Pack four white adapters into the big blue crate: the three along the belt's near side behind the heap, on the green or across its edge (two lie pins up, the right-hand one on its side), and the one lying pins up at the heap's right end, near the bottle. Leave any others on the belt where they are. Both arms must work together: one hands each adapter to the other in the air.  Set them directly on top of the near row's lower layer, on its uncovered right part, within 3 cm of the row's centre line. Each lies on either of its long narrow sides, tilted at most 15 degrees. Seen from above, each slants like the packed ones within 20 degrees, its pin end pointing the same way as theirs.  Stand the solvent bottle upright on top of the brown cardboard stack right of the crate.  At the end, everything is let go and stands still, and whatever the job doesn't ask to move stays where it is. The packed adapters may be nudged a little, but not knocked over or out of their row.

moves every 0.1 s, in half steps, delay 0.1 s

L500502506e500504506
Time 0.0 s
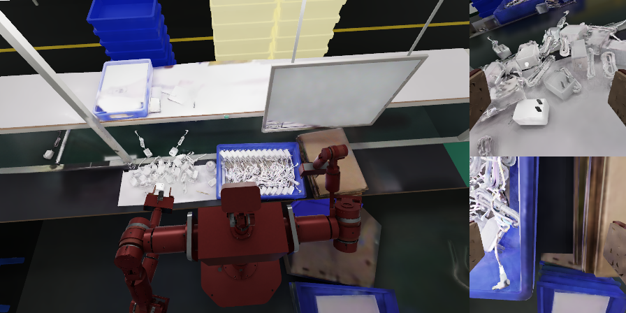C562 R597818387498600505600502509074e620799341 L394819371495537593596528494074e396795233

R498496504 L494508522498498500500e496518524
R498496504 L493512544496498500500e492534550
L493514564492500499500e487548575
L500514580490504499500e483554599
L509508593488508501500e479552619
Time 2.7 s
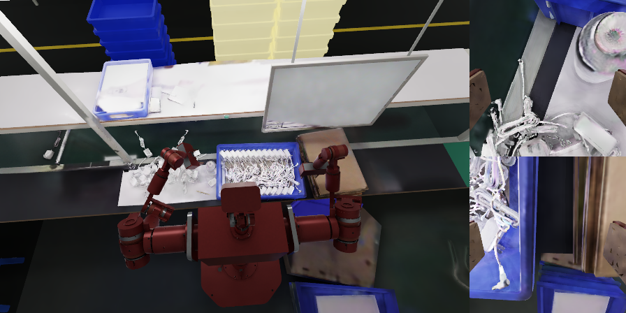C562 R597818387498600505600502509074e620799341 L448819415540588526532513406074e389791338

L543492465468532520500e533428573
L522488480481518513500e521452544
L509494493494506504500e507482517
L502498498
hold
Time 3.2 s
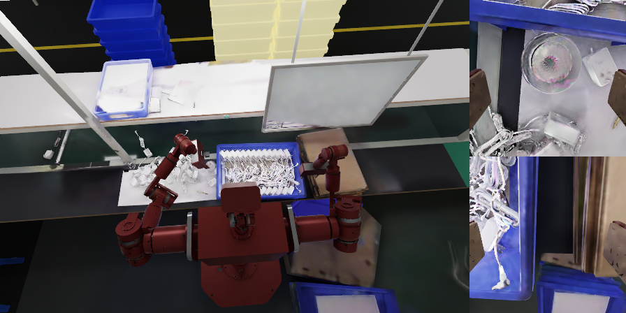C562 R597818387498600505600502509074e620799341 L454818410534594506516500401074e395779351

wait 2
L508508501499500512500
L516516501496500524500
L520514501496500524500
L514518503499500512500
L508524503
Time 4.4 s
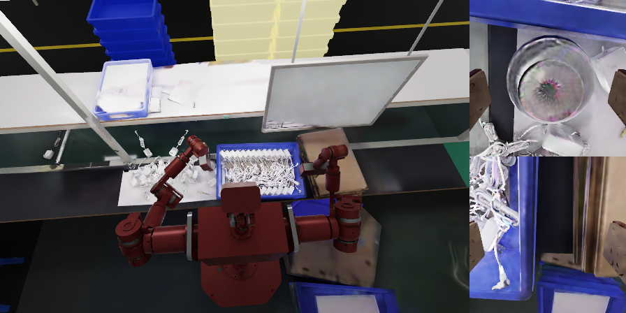C562 R597818387498600505600502509074e620799341 L458829410520598504516501401074e403778352

L506526500
L504520500e496498502
L502516500e494496504
L500508500500500500460
L500502500500500500460
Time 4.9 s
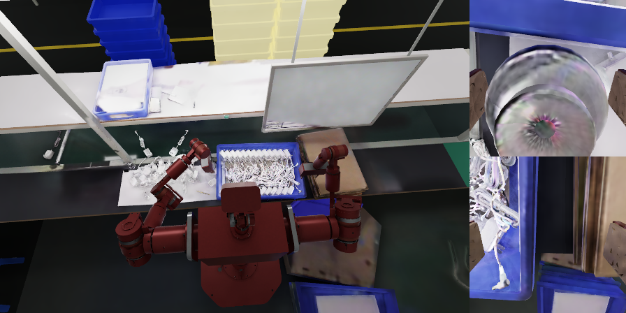C562 R597818387498600505600502509074e620799341 L460833410521598504515501401069e403779352

L500500500500500500460
L500500500500500500460
L500500500500500500460
L500488500
L498476500
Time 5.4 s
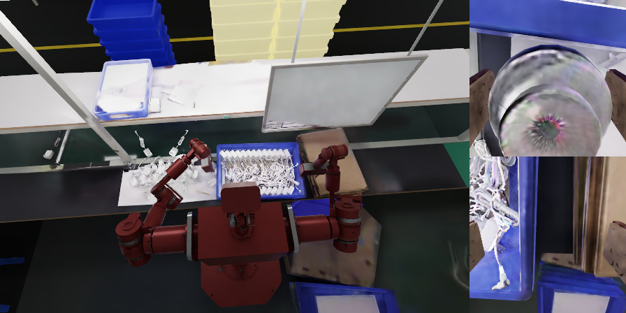C562 R597818387498600505600502509074e620799341 L460833410520598504515501401064e403778352

L498472500
L498472500
L500470500
L498470500
L498472500
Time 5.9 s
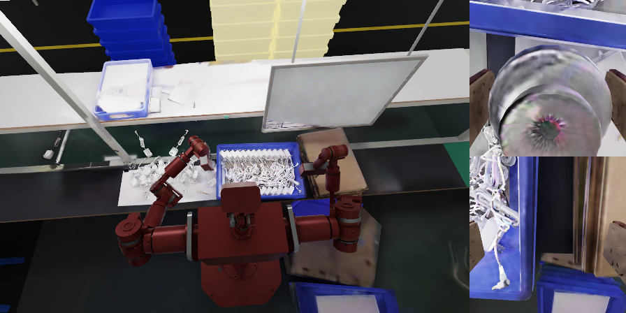C562 R597818387498600505600502509074e620799341 L459826410520598504515501401064e402776353

L498472500
L500472498
L500472494
L501472492e491484509
L501472492e491484509
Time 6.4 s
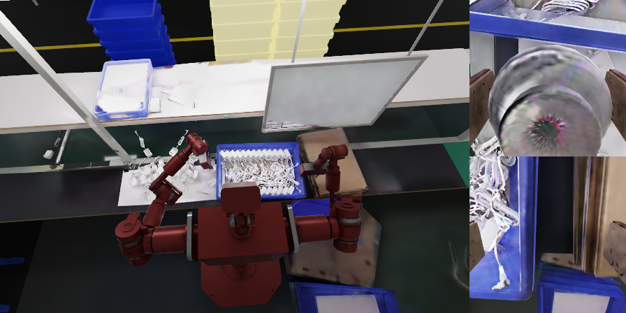C562 R597818387498600505600502509074e620799341 L459818409521598504516500401064e402774355

L500472494
L503474492
L501472492
L501474492
L500474494
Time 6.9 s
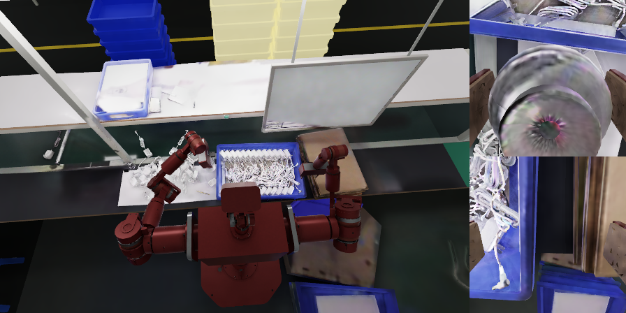C562 R597818387498600505600502509074e620799341 L459811407520598504516501401064e400771357

L500472494
L503472492
L503472492
L501472492
L501472492
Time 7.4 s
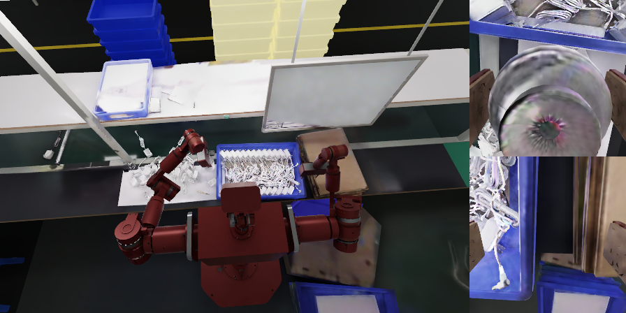C562 R597818387498600505600502509074e620799341 L458805405520598504516501401064e400769358

L501472492
L503474492
L502486496
L500496500e494490504
Le494492504
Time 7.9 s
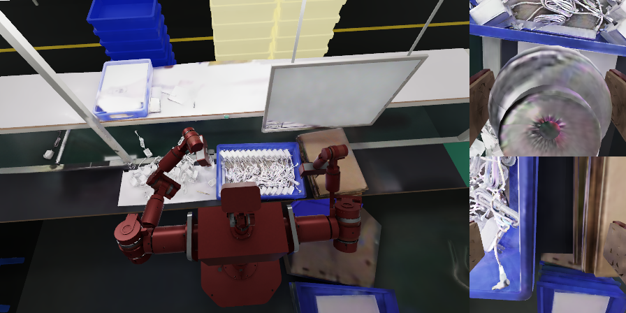C562 R597818387498600505600502509074e620799341 L459799403520598504516501401064e400767359

hold
hold
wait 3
L509490487498504494490e502504498
L529464456495514482490e503516492
L541438427496522468490e505530486
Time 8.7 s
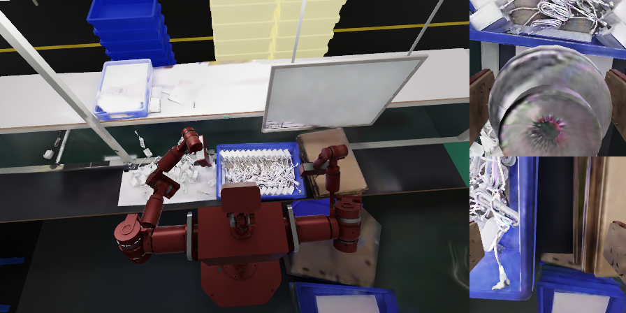C562 R597818387498600505600502509074e620799341 L460797401524597502513499401064e400767359

L538426417499526462490e505538480
L521432425500524466490e507536480
L508456450502516478490e505524486
L501482480503506490490e502512494
L502496496
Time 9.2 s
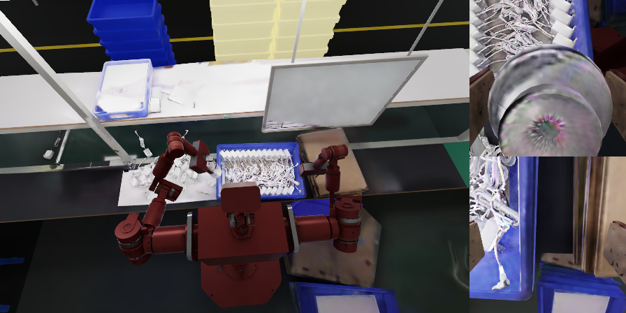C562 R597818387498600505600502509074e620799341 L466782384548587496495498400064e401774356

hold
hold
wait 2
R494500504502498500500e498500500
R477500518508492501500e494500504
R453498537516486501500e487500507
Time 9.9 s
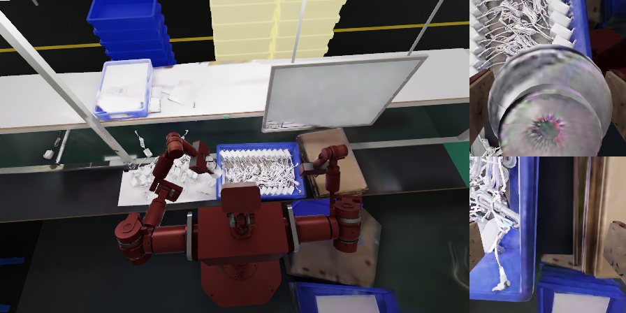C562 R596818388498600507599501511074e619799341 L467782384549587496495498400064e401774355

R428496551524480504500e481502509
R403492561532474506500e475502510
R379484563535468509500e471500514
R355474558537462511500e469498518
R334466548541460515500e467498518
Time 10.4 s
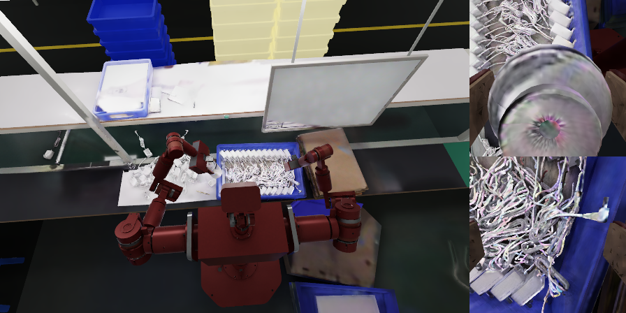C562 R572816403488594531594501534074e614799344 L467782384549587496495499400064e401774355

R317458531541458517500e465498517
R307450508539454521500e462496519
R305442484538452523500e467494518
R311442458534454525500e469494518
R322442439530456524500e469492518
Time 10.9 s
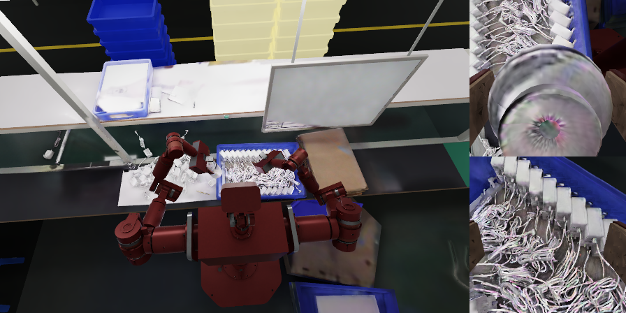C562 R522803406454573551573498569074e605798349 L467782384549587496495499400064e401774355

R341446424526458524500e471492516
R362452416522460522500e475492512
R388460416517466519500e477494512
R413468426511472517500e483494509
R440476441507478513500e487496507
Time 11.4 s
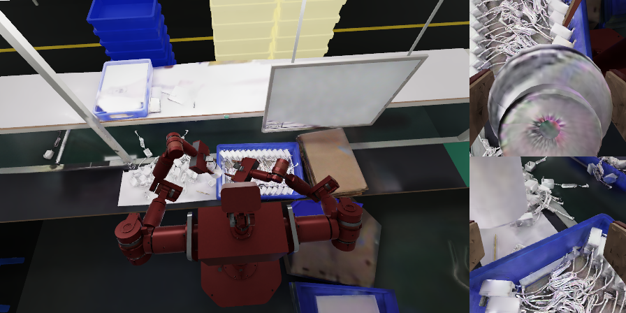C562 R485791386425550542545493589074e598796352 L467782384549587496495499400064e401774355

R466486465506488506500e494498504
R489496487e498498502
hold
hold
hold
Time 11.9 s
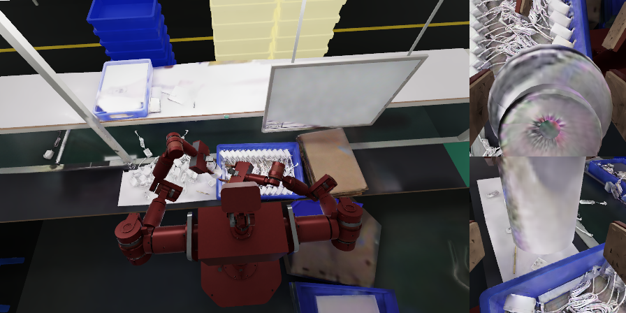C562 R479788380419546537538492592074e596796353 L467782384549587496495499400064e401774355

hold
R483504507e488498501
R446520522e462496503
R422532530e444494504
R436528521500498498500e452494502
R471512508e476496500
R494502502
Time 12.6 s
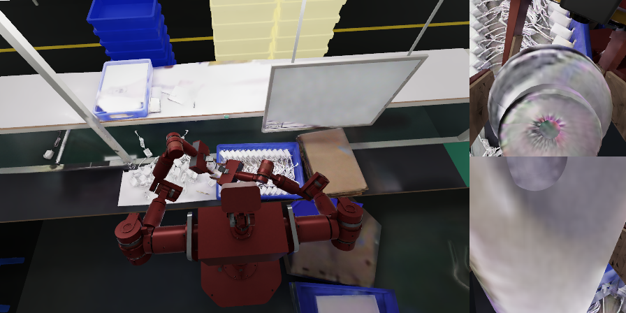C562 R466794385419546537538492592074e588795354 L467782384549587496495499400064e401774355

hold
hold
hold
R500498498500500500460
R500500500500500500460
R500500500500500500460
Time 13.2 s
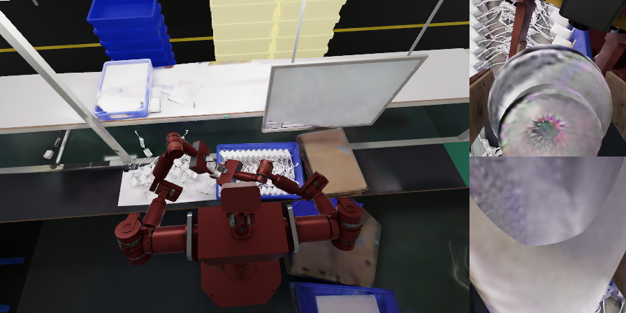C562 R466794385419546537538492592064e587795354 L467782384549587496494499400064e401774355

R502500500500500500460
R500500500500500500460
hold
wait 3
L500500500500500500514
L500500500500500500511
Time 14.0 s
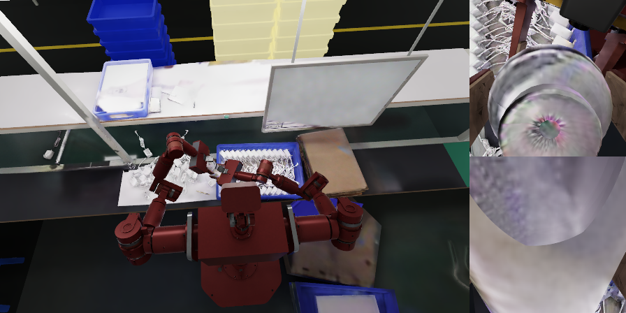C562 R466794385419546537538492592064e587795354 L467782384549587496494499400067e401774355

L500502500500500500506
L500500500
L498500500
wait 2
L494490500
L488480501
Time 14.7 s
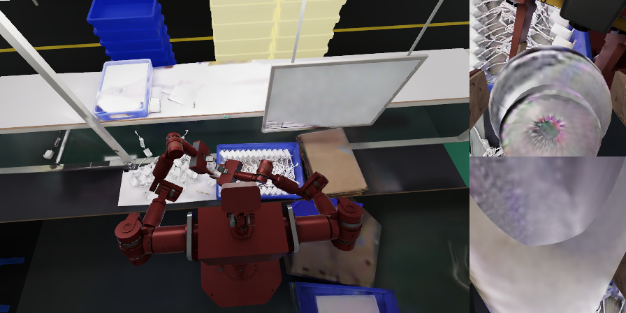C562 R466794385420546537538492592064e587795354 L467781384549587496494499400074e401774356

L486474501
L486474501
L486476501
L486476501e481476513
L486474503e479474513
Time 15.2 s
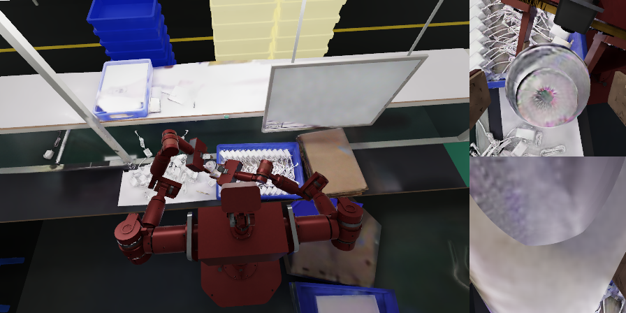C562 R466794385420546537538492592064e587795354 L464775384549587496494499400074e400770358

L486476503
L492486501
L498496500
hold
hold
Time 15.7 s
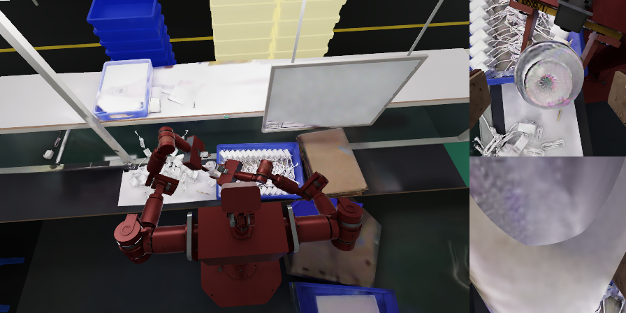C562 R466794385420546537538492592064e588795353 L462771384549587496494499400074e398767360

R517502519498508502490e508506495
R565510573493530508490e537518483
R634524636489556513490e575532465
R708538672489576515490e606538446
R772542676495588516490e626536427
R814536653503590514490e632526415
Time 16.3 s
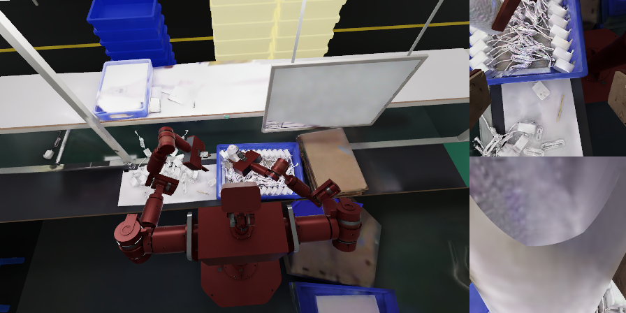C562 R500799414439542567575504566064e604800345 L462771384549587496494499400074e398767360

R689520576504550506490e578512448
R687508552506544502490e572502447
R747494554514558507490e593496431
R742490538514554501490e589490432
R643488512510530499490e553490458
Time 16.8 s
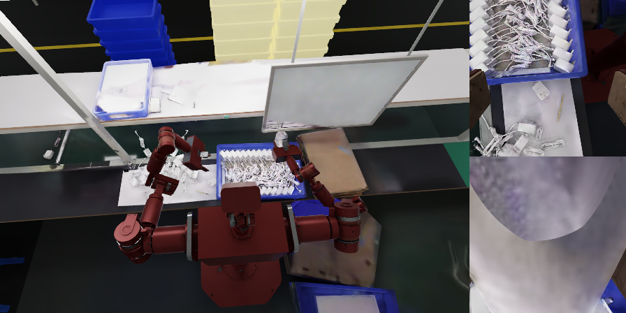C562 R569802436487532594599508511064e629803328 L462771384549587496494499400074e398767360

R554494504504510498490e519496483
R510498501
hold
hold
hold
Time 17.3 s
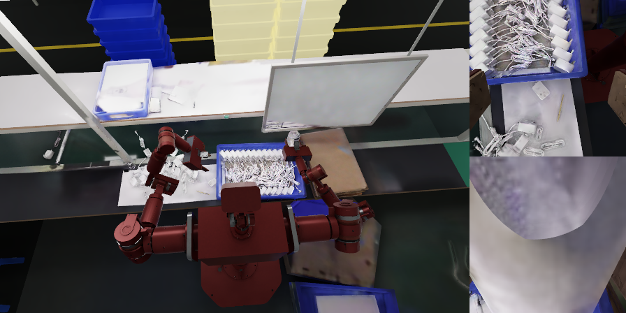C562 R576801436491531595600507507064e635802323 L462771384549587496494499400074e398767360

R516508501502504500490e503502492
R562524505504514500490e520498473
R618542503506524500490e542492451
R661554496508528497490e557484434
R674554485509526491490e564476424
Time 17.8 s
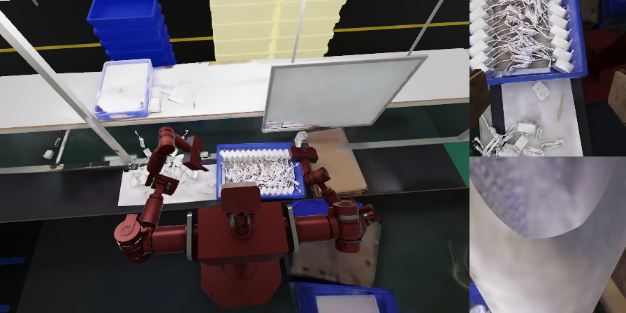C562 R593806437503526597600508495064e640801317 L462771384549587496494499400074e398767360

R668550474509520489490e564468426
R645540468509514489490e557464432
R610528470505508488490e544468447
R566516479503502490490e528478468
R525506492e511490487
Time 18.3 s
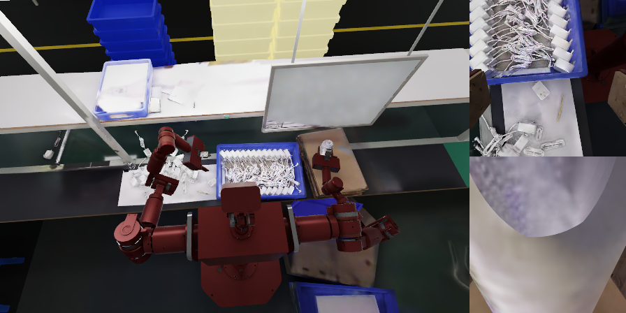C562 R629817431518518597598501481064e653794301 L462771384549587496494499400074e398767360

R504502498
hold
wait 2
L498502506498494500500e498500500
L494512526494480500500e494506498
L486524551488462499500e490512493
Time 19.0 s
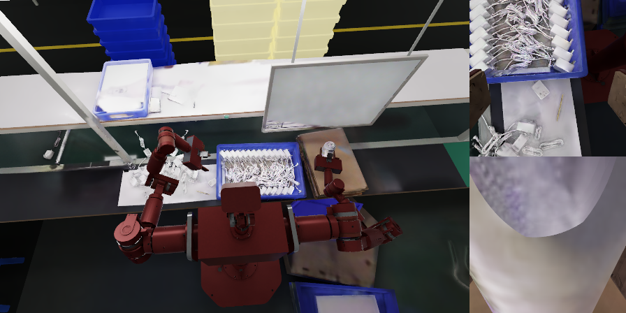C562 R631818430519518597598500481064e655792299 L461772386549587497498498400074e397767359

L477538572484444499500e485518489
L461554591482428499500e479524484
L440568606480416501500e475526480
L415584614480408503500e472528478
L389598614482404505500e470530474
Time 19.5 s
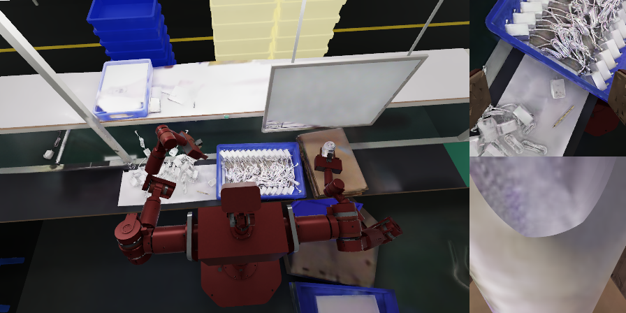C562 R631818430519518597598500481064e655792299 L448787412545588517565481427074e391773355

L362608608485400507500e468532470
L339612595489400509500e468532468
L322614575493404514500e468530468
L313608557499410518500e468528468
L311598536503418520500e470526466
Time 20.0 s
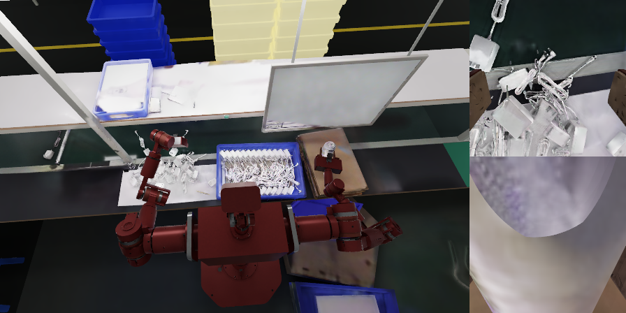C562 R631818430519518597598500481064e655792299 L405816436510592537598485510074e383781347

L316584517505428520500e472524468
L331570502509438521500e474520470
L354554493509450521500e478518472
L381540487507462519500e483512479
L415526490507474513500e487508483
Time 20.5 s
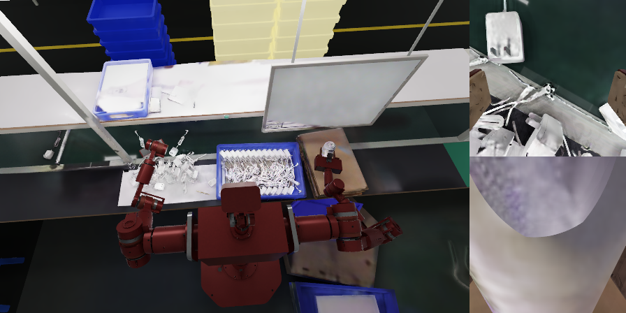C562 R631818430519518597598500481064e655792299 L366832437475589539582498557074e378786340

L450514492503486508500e493506489
L480506497e498502498
hold
hold
hold
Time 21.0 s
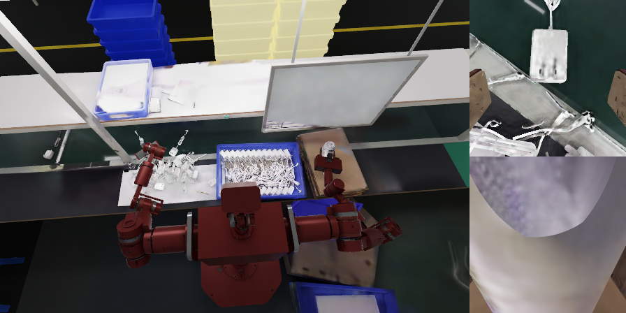C562 R631818430519518597598500481064e655792299 L357835436467586538576501565074e376787338

hold
L498512504500504500482
L494522506500506500482
L492526505500506500494
L494522506
R500512500 L494522506
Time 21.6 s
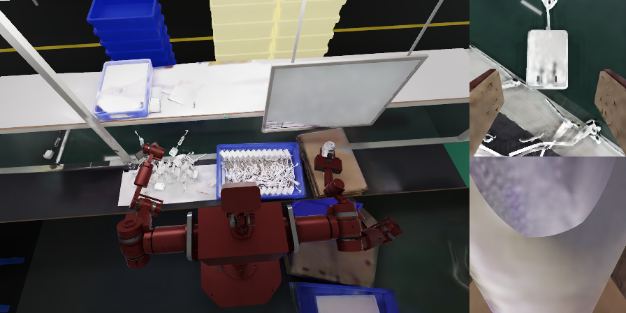C562 R631818430519518597598500481064e654793299 L355839437468586540578500562056e376787338

R500524500 L493524510
R500530500 L491524511
R500530500 L493524512
R498528500 L493524512
R498522500 L495518508
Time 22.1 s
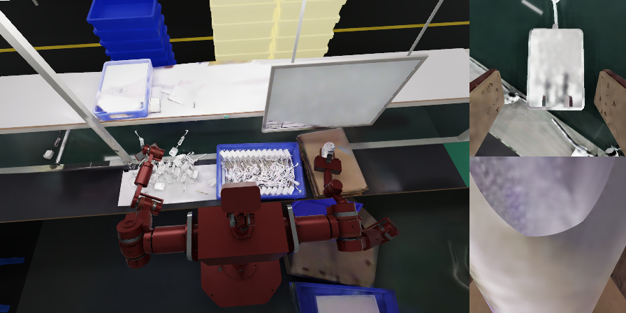C562 R632822431519517597598500481064e652795298 L352846439468586539578501562056e377786339

R500516500 L496512506
R500508500498500502514 L498508504500502498460
R498502500498500502510 L500502502500502498460
R500500500500500500506 L500500500500500500466
L500500500500500500465
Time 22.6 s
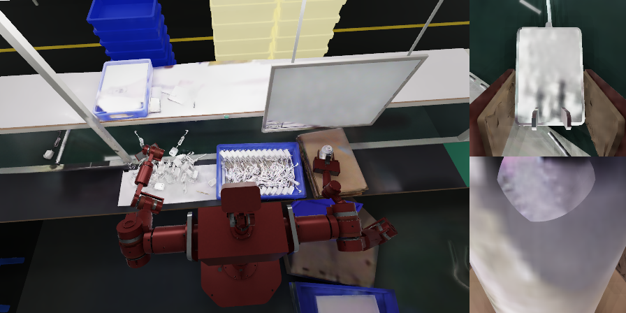C562 R631826430519518597598500481075e651796298 L352848441469586540579500561035e377785340

L500500500500500500465
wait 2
R498494494 L500488498
R497488488 L500476500
R497486486 L500472500
R499486486 L500472500
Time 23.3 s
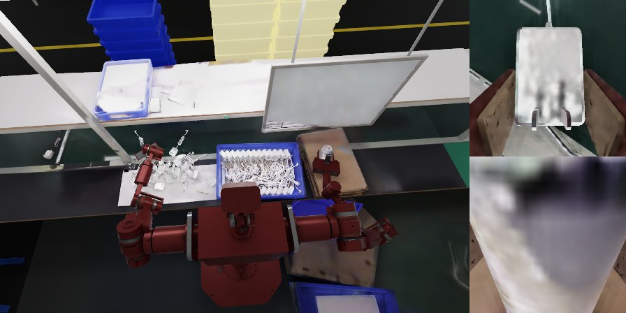C562 R631824429518518597598500481074e652795297 L353845441469586540579500561035e377785340

R499486486 L500472500
R499488488 L500472502
R497488488 L498472502
R497488488 L498476500
R499492492 L500482500
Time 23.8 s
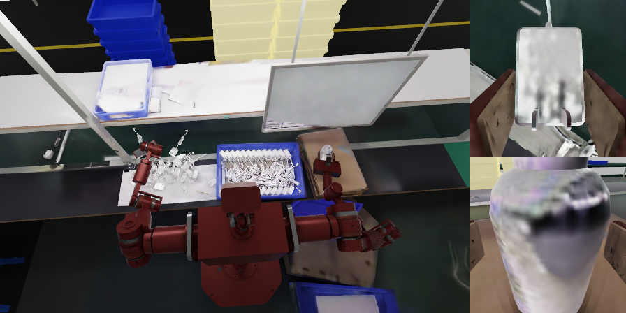C562 R630820425518518597598500481074e654793295 L353838441469586540579500561035e376784341

R499488488 L500480496
R497484482 L500476494
R497482480 L501472492
R497482480 L501472492
R497480480 L499474492
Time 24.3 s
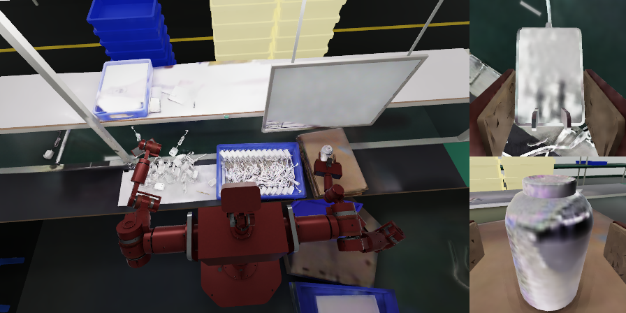C562 R629816421518518597598500481074e656791293 L353832439469586540579500561035e374783340

R497484484 L500480494
R499490490500500500475 L500484496
R499492492500500500475 L500486496
R500494494500500500492 L498492498
hold
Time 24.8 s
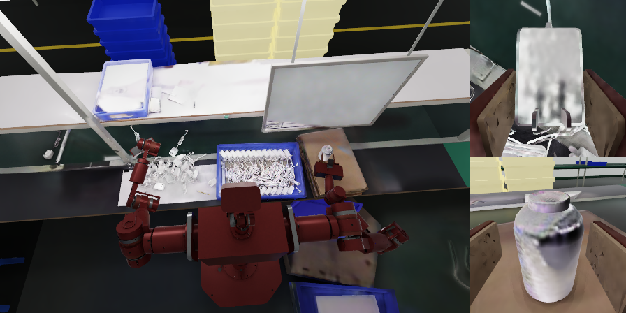C562 R629813418518518597598500481051e658789291 L353827438469586540579500561035e373783340

hold
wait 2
L520502503498504498490e506500502
L575506512497516488490e518502507
L647508517498534476490e533508510
L716502514498550466490e549512514
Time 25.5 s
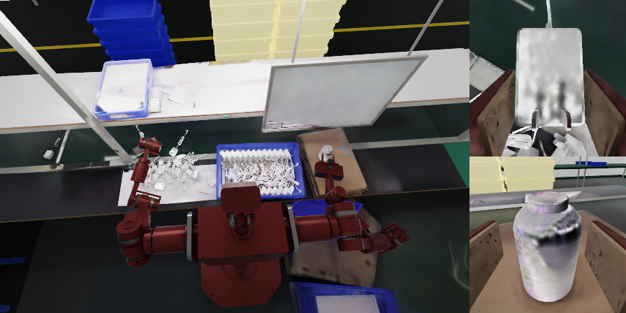C562 R629813418518518597598500481050e658789291 L368828440482589542586494550035e377784341

L765486501499564460490e561512516
L798464480499574456490e569510517
L808440454503578452490e575508515
L798416427509580453490e575508512
L772398405511578453490e574506507
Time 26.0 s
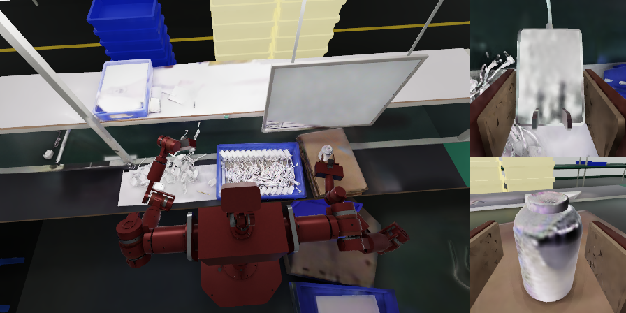C562 R629813418518518597598500481050e658789291 L437818434539585536592460493035e392786345

L732392393513572457490e568502505
L682398397515560463490e558500502
L627418413512544473490e544500501
L570450445505526484490e526500500
L528482480502510494490e510498501
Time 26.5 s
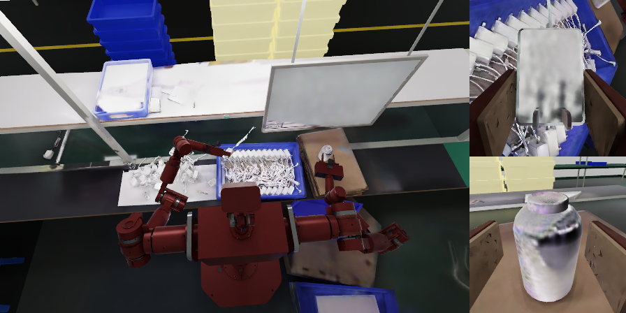C562 R629813418518518597598500481050e658789291 L486794410577562511557439445035e406787346

L504496496
L500500500
hold
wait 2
R482484497501506514500e484516503
R449458484501518540500e453542509
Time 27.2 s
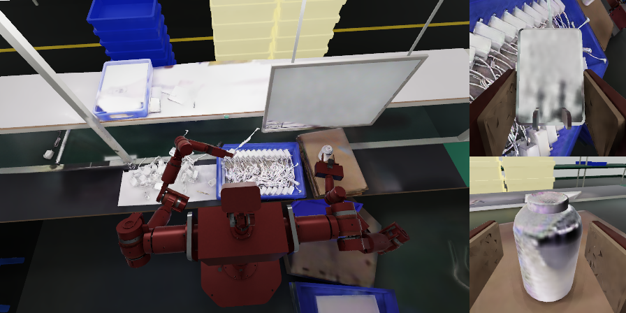C562 R629812418519518596598502480050e657789291 L489793408579561510554439443035e408787346

R439458478499518544500e447546510
R469480488498508522500e471524506
R494496498
hold
hold
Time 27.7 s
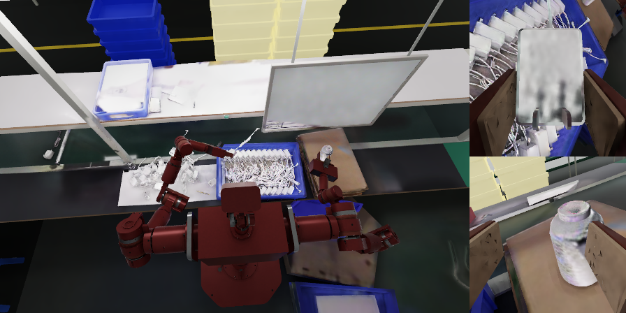C562 R620806415523523595593523472050e649796293 L489793408579561510554439443035e408787346

hold
R490506505498502506500e491508509
R461522519494504526500e465528534
R411534538488506549500e431548565
R348538551481504567500e398558601
R281520556476494576500e372550629
R222488546470482576500e353528648
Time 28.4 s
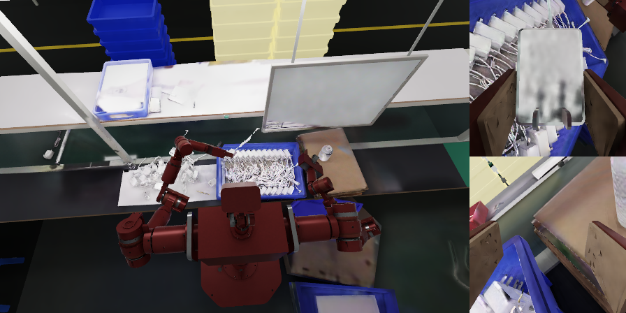C562 R590814424510545589573557463050e629804312 L489793408579561510554439443035e408787346

R182446517467468570500e340502655
R175410478468456560500e339474645
R200390440471450546500e351452623
R251390416476452528500e370442599
R322410415483460515500e401446569
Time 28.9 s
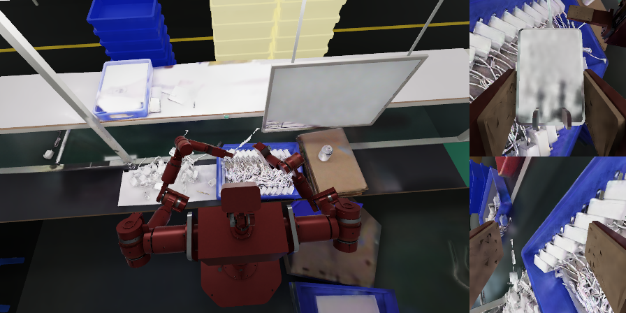C562 R518797419458561568553577464050e596802342 L489793408579561510554439443035e408787346

R398444442491476507500e443464538
R462478477498490504500e479486513
R494496496
hold
hold
